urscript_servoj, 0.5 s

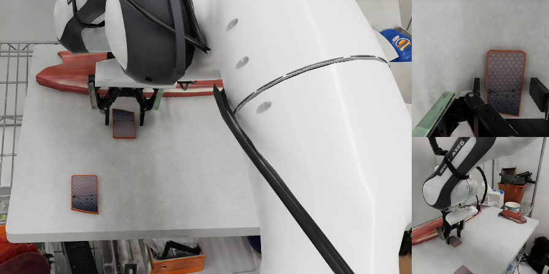R joints 14 63 -5 -69 7 132 5, 734 141 40, 0 2 -100, -2 100 2, 61. Camera -126 180 744, 74 -18 -64, -13 -98 13
servoj([0.2462, 1.1013, -0.0894, -1.2103, 0.1249, 2.3102, 0.0847])
rq_move(77)

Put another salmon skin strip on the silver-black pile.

servoj([0.2515, 1.1106, -0.0896, -1.1985, 0.0911, 2.3070, 0.1208])
rq_move(78)
